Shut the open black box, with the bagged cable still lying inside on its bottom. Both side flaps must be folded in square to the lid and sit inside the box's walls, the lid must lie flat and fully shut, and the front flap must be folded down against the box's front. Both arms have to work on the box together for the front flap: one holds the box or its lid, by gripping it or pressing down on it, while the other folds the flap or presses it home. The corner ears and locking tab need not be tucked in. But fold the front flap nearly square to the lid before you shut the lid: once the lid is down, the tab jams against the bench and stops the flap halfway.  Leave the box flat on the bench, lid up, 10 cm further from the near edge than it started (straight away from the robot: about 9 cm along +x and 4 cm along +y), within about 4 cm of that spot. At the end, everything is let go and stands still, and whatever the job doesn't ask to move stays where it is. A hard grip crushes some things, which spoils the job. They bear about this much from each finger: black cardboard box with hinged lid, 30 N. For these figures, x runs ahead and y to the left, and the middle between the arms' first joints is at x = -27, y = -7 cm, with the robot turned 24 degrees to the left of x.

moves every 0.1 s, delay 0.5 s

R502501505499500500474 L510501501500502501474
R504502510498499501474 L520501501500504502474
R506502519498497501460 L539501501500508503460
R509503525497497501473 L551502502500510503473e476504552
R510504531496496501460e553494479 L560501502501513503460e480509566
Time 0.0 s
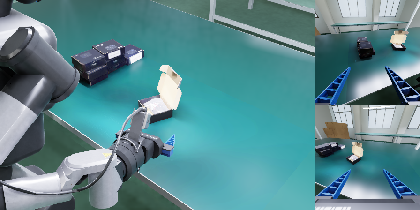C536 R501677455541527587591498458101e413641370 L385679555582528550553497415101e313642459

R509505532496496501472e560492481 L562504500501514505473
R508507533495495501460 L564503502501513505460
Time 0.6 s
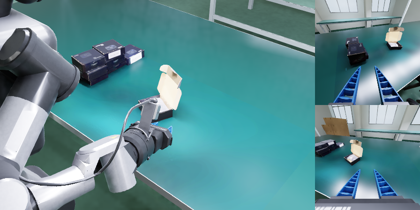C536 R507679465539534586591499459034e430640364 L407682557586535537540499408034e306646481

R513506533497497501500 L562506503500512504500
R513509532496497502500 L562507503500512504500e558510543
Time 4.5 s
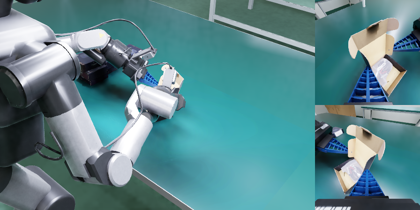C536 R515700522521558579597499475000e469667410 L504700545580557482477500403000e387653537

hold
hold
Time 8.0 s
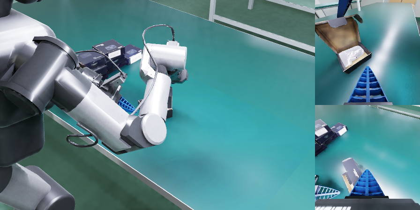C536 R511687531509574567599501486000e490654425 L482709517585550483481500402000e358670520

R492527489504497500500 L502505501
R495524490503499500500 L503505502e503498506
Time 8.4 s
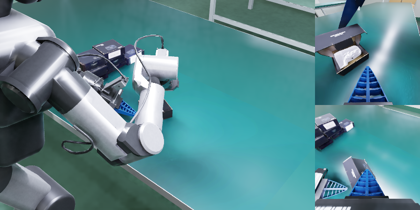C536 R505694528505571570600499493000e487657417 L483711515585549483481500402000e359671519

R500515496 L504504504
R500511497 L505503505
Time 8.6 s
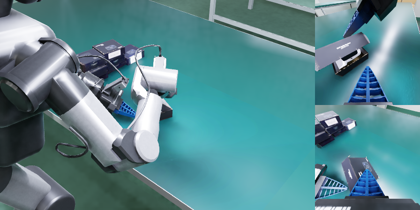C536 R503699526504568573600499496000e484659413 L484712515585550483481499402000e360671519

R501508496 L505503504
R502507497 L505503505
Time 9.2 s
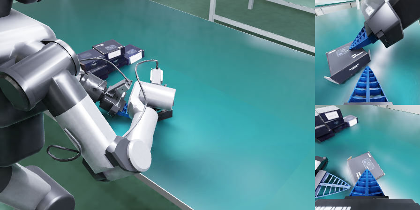C536 R501706525503566575600500496000e480661410 L486713515585550483481500402000e362670520

R502504496 L499501504
R502504496 L500501504
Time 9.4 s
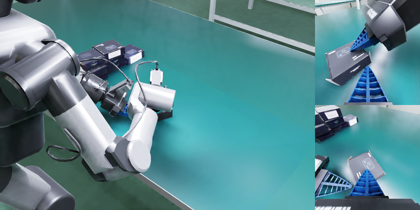C536 R501707525503566575600500496000e480661410 L488714515585550483481499402000e364670521

R502504496 L500501504
R502504496 L500501504
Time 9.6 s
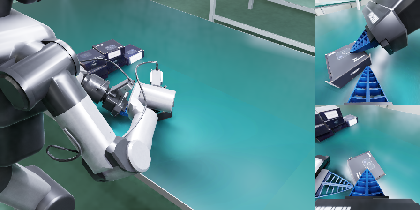C536 R501707525503566575600500496000e480661410 L488714515585550483481499402000e364669522

R502504497 L499501503
R502504497
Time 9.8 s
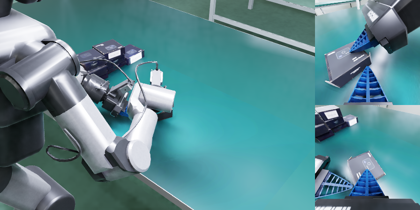C536 R501707525503566575600500496000e480661410 L488714515585550483481499402000e364669522

R502504497
R502503497
R502503497 L502500501
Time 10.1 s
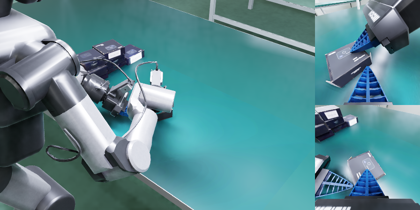C536 R501707525503566575600500496000e480661410 L488714516585550483481500402000e364669522

R502504497 L504500502
R502504497 L506499502
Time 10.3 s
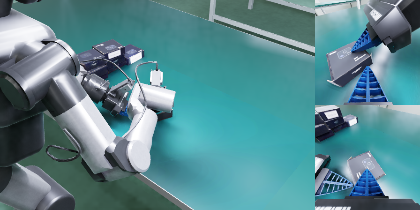C536 R501707525503566575600500496000e480661410 L488714516585550484481500402000e364669523

R502504497 L507499502
R502504497 L506499502
R501503497 L505499502
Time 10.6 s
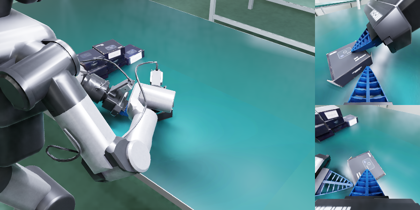C536 R501707525503566575600500496000e480661410 L488714516585550484481500402000e364669523

R501503497 L503499501
R501503497 L502499500
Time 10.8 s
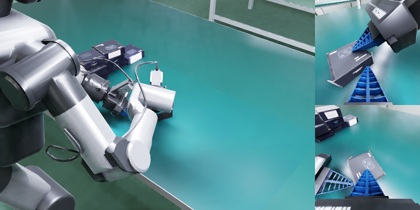C536 R501707525503566575600500496000e480661410 L489714517585550484481500402000e365669523

R501503497 L502499500e501497506
R501503497 L502499499e501497506
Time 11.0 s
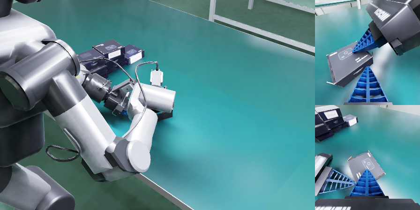C536 R501707525503566575600500496000e480661410 L490714517585550484481500402000e366668523

R501503497
R501503497
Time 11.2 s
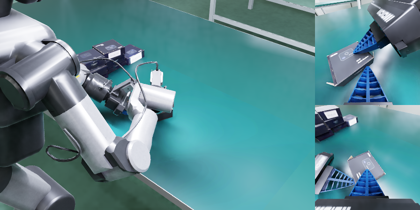C536 R501707525503566575600500496000e480661410 L490714517585550484481500402000e367668524

R501503497
R501503497
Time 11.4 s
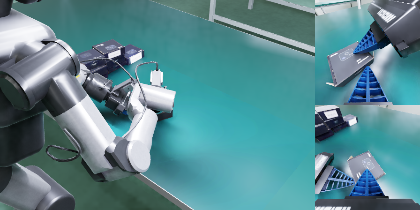C536 R501707525503566575600500496000e480661410 L491714517585550484482499402000e367668524

R501503497
R501503497
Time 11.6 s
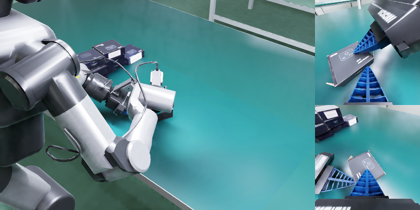C536 R501707525503566575600500496000e480661410 L491714517585550484481500402000e367668525

R502496496
R502490494
R507478487 L503499502
R512468481 L504500504
R518467473 L509500510
R519470469 L512500514500499500500
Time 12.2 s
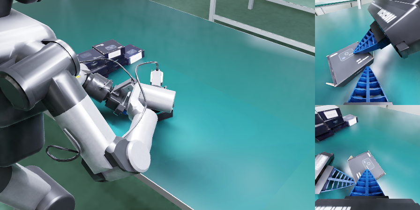C536 R501707524503567574600500496000e480661409 L491714517585550484481500402000e367667525

R518475470500501499530 L516499518
R516479473500501499530 L518499519
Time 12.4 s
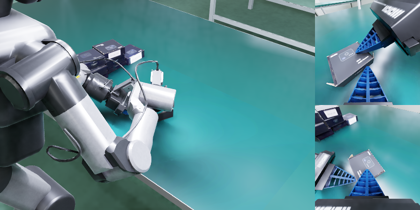C536 R501704522503568574600501496000e482659407 L491714518585550484481500402000e367667525

R512485481501500499540 L519499521
R510489486501500499535 L519500521500499501500
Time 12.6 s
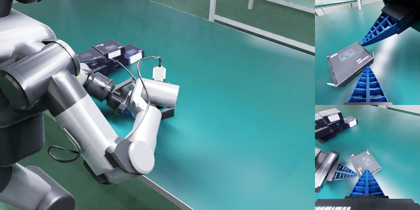C536 R504697516503567574600501496000e484656402 L493714519585550484481500402000e369666527

R505494493500500500523 L518499519
R503496499500500499509e498502500 L516498517
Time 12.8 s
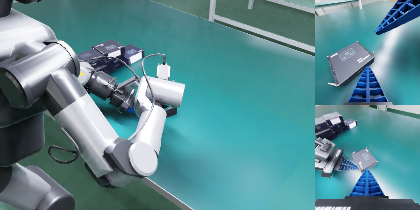C536 R508693510503567574600501495008e485652397 L496714523585550484482500402000e372665528

R501497501e497504502 L513499514e516488507
R501496502 L510499511e512490506
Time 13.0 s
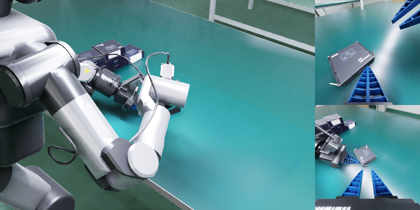C536 R510690506503567574600500495036e486650393 L499714527585550485482500402000e377662531

R500496502 L505500507
R500497502 L503500504500499500500
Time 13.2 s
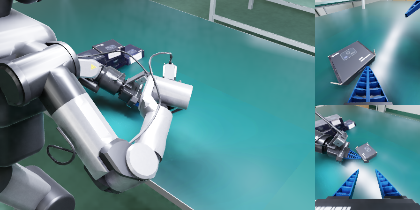C536 R511689504503567574600501495058e486649392 L503714531585551485483500401000e381660532

R501498501 L496500499
L489500497
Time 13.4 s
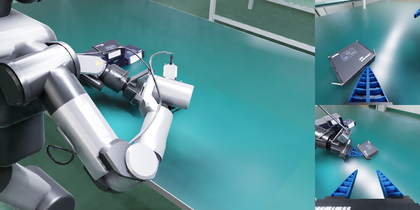C536 R511689504503568573600500495060e486649392 L506714534585550485483499401000e385658533

L477498496
L470494496
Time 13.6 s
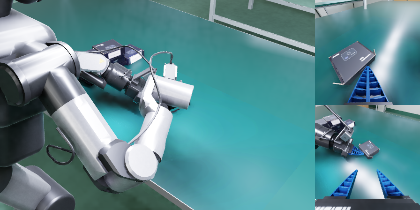C536 R511689504503568574600500495060e486649392 L507714536585550485483500401000e387656534

L466482501501501500530
L465471504500501500530
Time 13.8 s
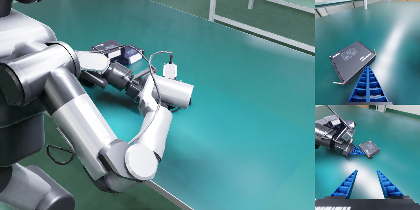C536 R511688504503567574600500495060e486649392 L507713536586550486484500401000e386657534

L471468508500500500540
L477472507500500500535
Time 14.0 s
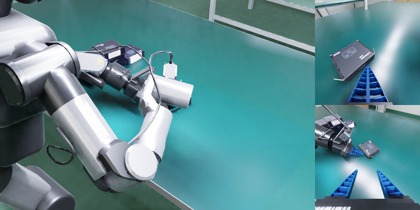C536 R511688504504567574600500495060e486649392 L503713536586550486485499401000e381657535

L486481504501500500523
L491489502501500500508
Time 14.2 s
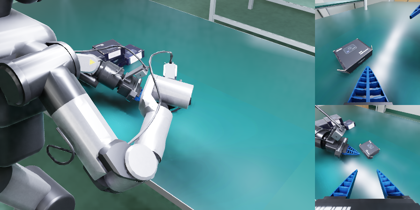C536 R511688504504567574600500495060e486649392 L496710535585550486484500401008e374658538

L496495499
L498499501
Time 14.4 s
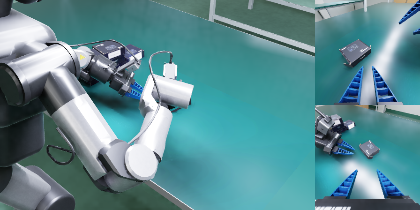C536 R511688504504567574600500495060e486649392 L490703537585550486484499401037e367657541

hold
hold
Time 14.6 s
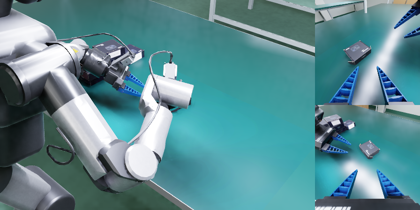C536 R511688504504567574600500495060e486649392 L487698538586550487484500401059e363656542

hold
hold
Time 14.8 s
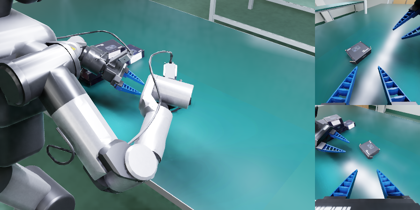C536 R511688504504567574600500495060e486649392 L487697538586550486484500401060e362655542

hold
hold
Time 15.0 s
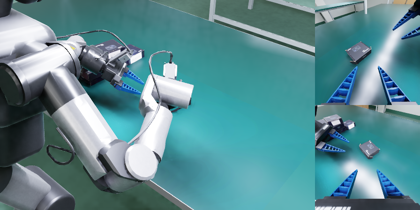C536 R511688504504567574600500495060e486649392 L487697538586550486484500401060e362655543

hold
hold
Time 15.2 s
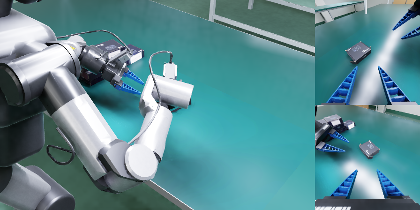C536 R511688504504567574600500495060e486649392 L486697538586550486484500401060e362655543

hold
hold
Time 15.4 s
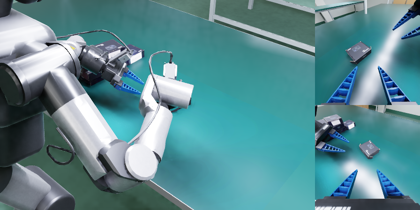C536 R511688504504567574600500495060e486649392 L486697538586550486484500401060e362655543

hold
hold
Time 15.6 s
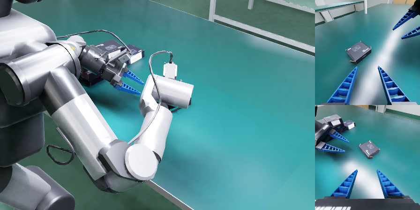C536 R511688504504567574600500495060e486649392 L486697538585550486484500401060e362655543

done
